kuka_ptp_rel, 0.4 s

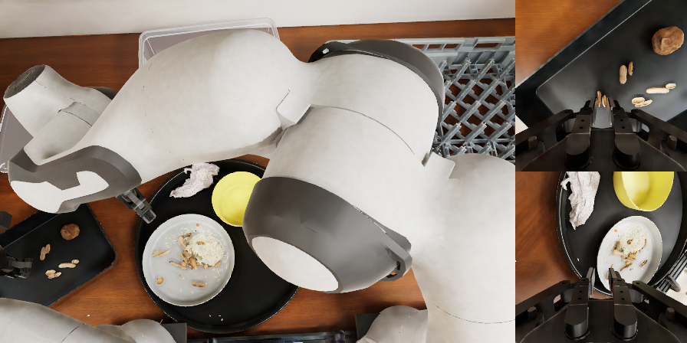R joints 48 35 13 -101 0 111 60, 266 236 95, -31 -29 -91, -64 -64 43, 21. L joints -23 -56 106 -163 93 127 -44, 173 496 33, 0 0 -100, -5 -100 0, 16. Camera 24 28 889, 37 -2 -93, -5 -100 0

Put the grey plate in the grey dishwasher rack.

R: PTP_REL {A1 1.34, A2 2.13, A3 -0.01, A4 3.29, A5 0.03, A6 -1.45, A7 2.36}
L: PTP_REL {A1 2.74, A2 0.44, A3 -4.49, A4 -1.02, A5 -3.89, A6 -1.17, A7 1.73}
L: GRIP(23.1)
